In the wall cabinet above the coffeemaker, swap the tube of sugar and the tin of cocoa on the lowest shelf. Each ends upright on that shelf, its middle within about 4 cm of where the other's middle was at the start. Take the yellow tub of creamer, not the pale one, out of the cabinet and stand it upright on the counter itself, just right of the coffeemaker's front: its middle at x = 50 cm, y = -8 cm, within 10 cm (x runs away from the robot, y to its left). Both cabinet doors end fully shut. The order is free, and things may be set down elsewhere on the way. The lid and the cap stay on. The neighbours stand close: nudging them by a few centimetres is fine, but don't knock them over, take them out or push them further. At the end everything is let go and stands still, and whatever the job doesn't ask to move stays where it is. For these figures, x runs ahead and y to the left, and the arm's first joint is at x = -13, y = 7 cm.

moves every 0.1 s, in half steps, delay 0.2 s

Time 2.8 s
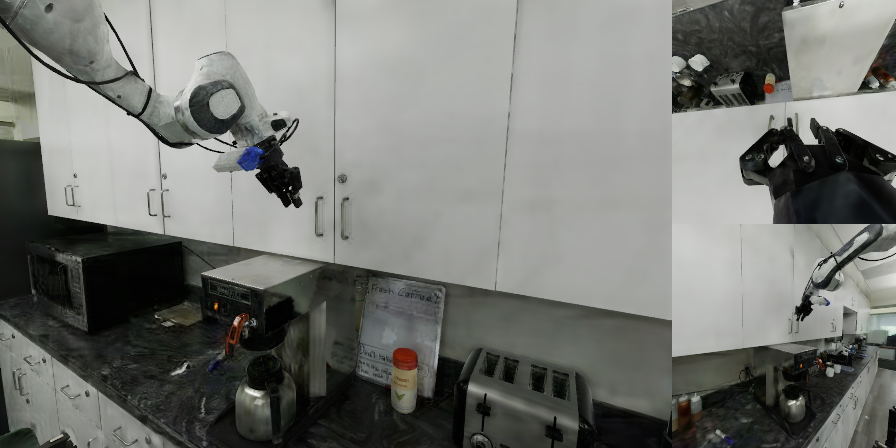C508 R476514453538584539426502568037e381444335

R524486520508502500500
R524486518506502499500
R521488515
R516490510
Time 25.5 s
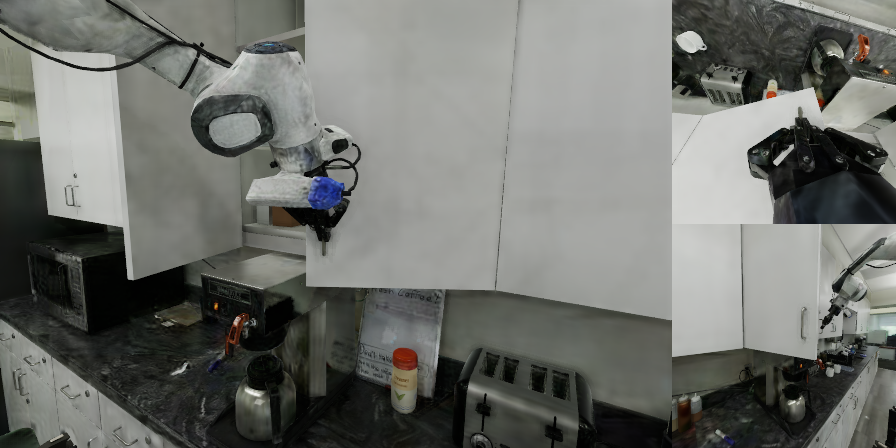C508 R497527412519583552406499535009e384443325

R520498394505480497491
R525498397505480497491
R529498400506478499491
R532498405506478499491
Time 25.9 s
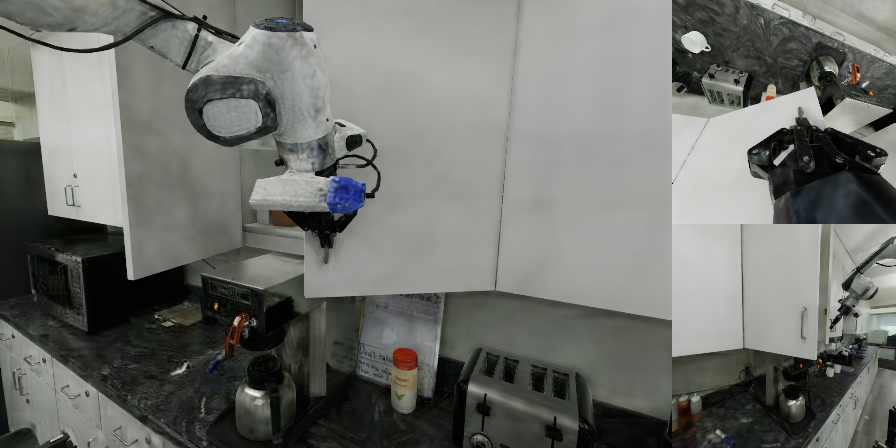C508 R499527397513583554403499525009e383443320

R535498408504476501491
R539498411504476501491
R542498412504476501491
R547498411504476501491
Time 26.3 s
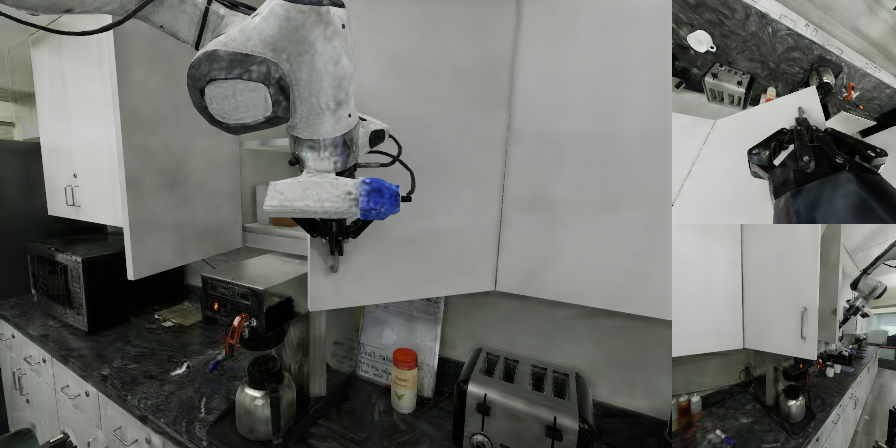C508 R504527383508583556401500515009e385444320

R553500410504476501491
R559500410502476500491
R563500411502478500491
R552500430502484500491
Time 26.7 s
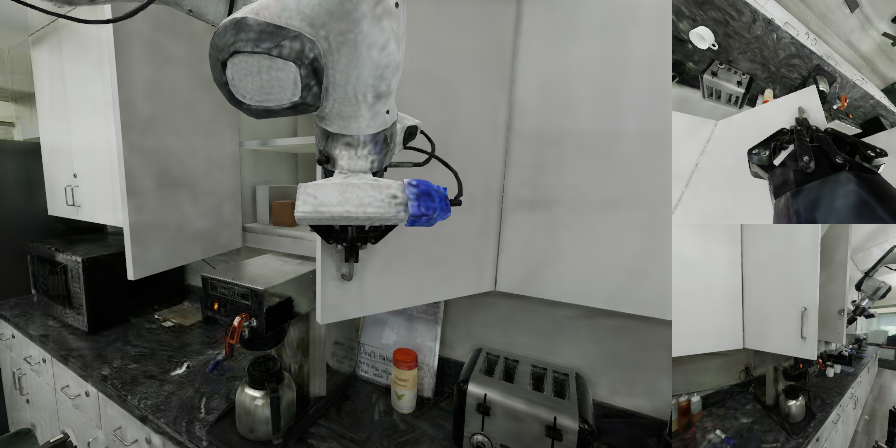C508 R509527372501582557400499503009e392445324

R551500436502486500491
R549500444500488500491
R548500446500488500491
R547500450500490498491
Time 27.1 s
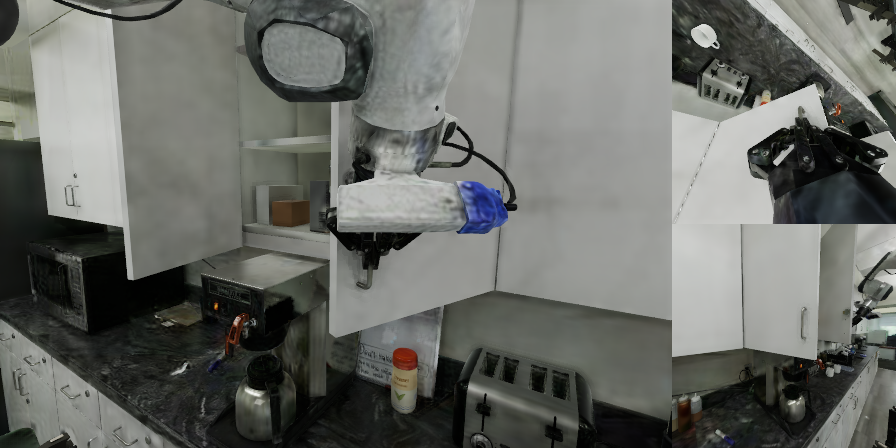C508 R515527363495582557400499494009e400448329

R539500460500494498491
R536500464502496499491
R535500467502496499491
R535500467
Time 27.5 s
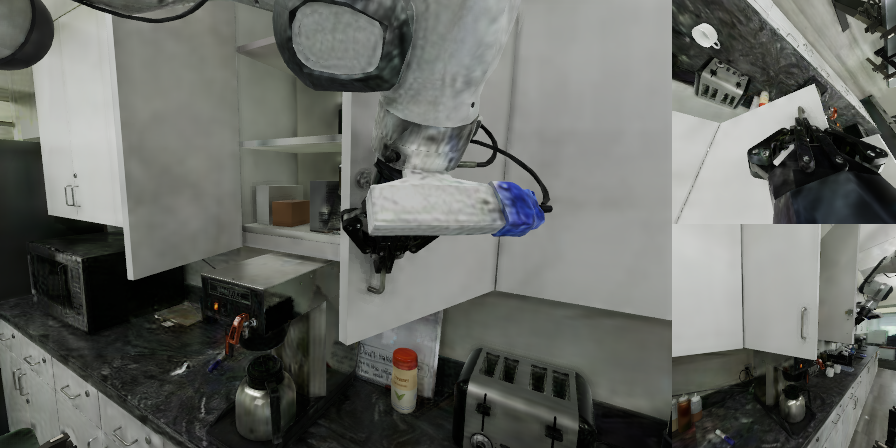C508 R519527359492582556401498489009e406451332

R535500467503496497491
R535500467
R537500468501496496491
R534500469
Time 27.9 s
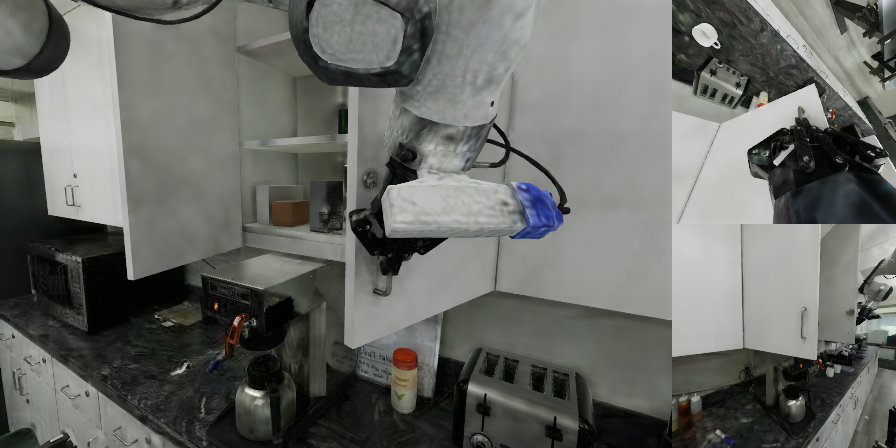C508 R520526357490582556401497486009e410452333

R529500474
R526500478
R523500481
R521500482
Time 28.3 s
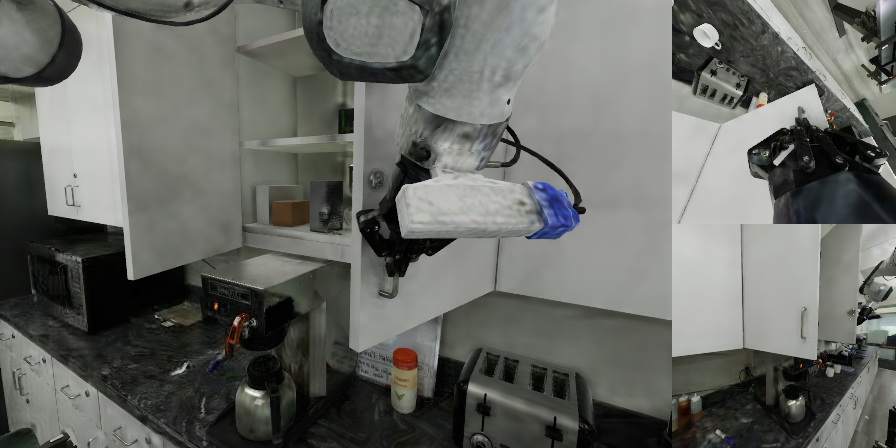C508 R522526355489582555401497484009e412454333

R521500482
R520500484
R515500487
R510502494
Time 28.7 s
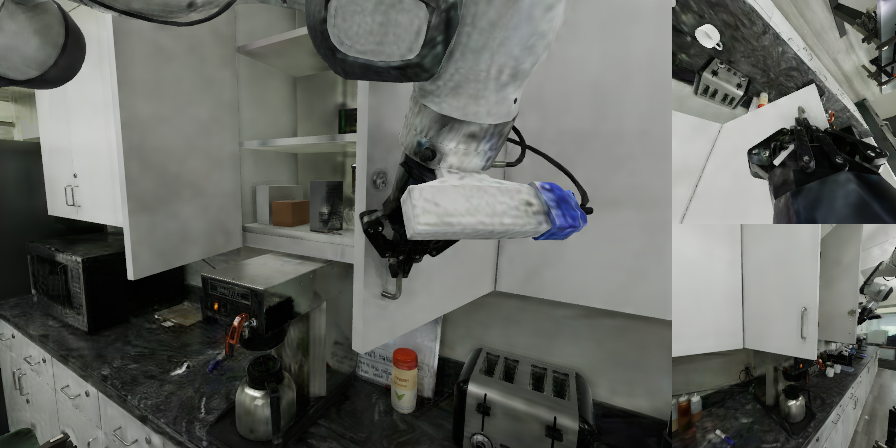C508 R523526354489582556401498484009e413454333

hold
R499502504
R497502505
R497502505
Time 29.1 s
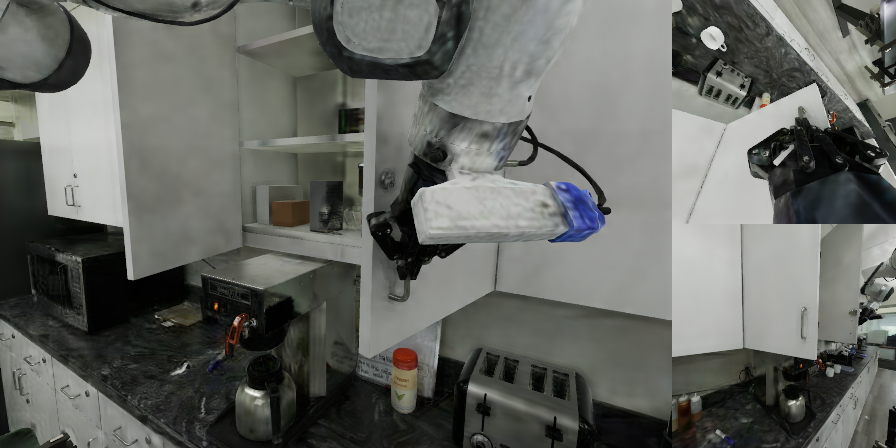C508 R525526352490582556401499485009e414455333

R497502505
R497502505
R497502505
R497502505
R497502505
R497502505
R497502505500500500529
R497502505500500500529
R497502503500500500527
R498500500500502500518
R499500494502502500510
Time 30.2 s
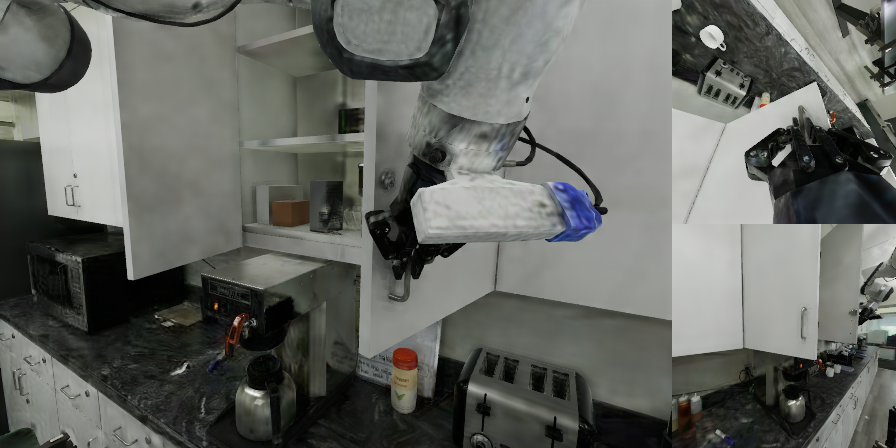C508 R525527353490582556401499484023e414455334

R500500492
R502498492
R502496492
R503496497
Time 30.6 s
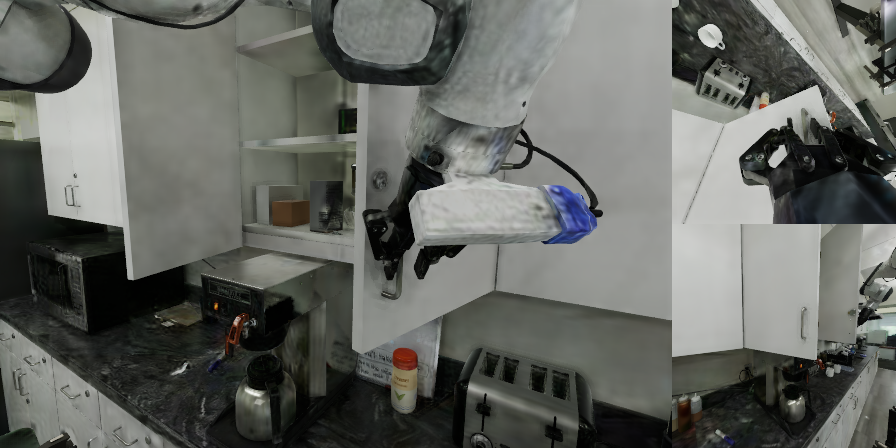C508 R525527353490582556401499484037e414455334

R502496499
hold
hold
hold
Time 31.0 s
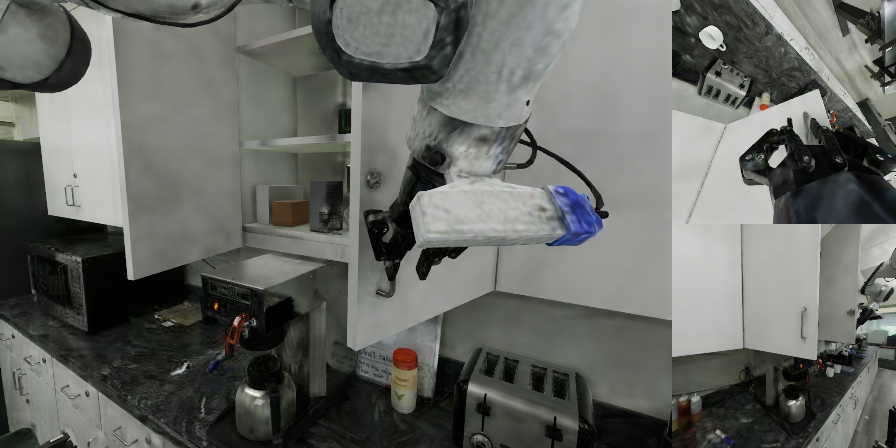C508 R525527352490582557401499485037e414455333

R504498476
R507498448
R509498422
R507498407502500500500
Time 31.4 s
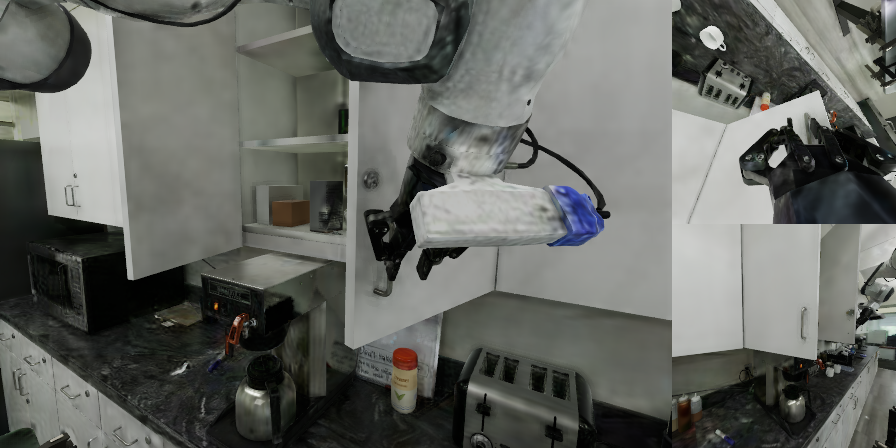C508 R525527351491582557401499486037e414455333

R486498414510508500500
R466502430518516500500
R438502452527524498500
R415498469535530498500
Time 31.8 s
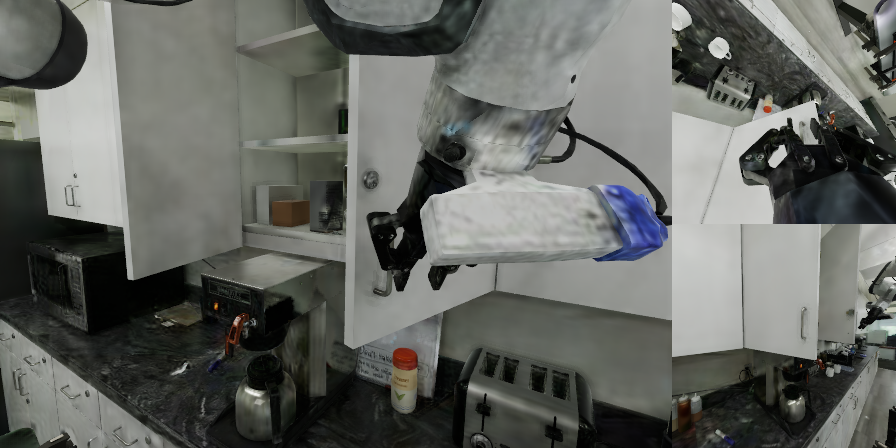C508 R525526338494580560401500490037e414454329

R400492481538536495500
R392488488543538494500
R386484505543538494500
R384482519543538494500
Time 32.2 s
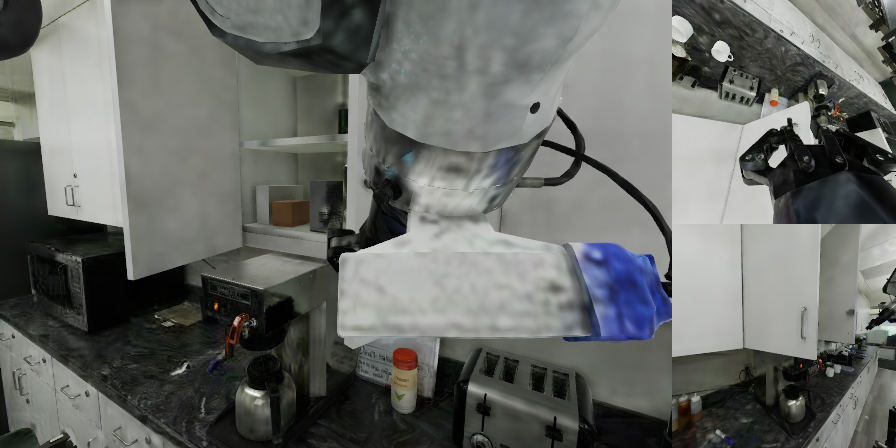C508 R517527331504571571400500505037e404450323

R390480543536534495500
R398476561532530496500
R414472582523524498500
R427472593517520498500
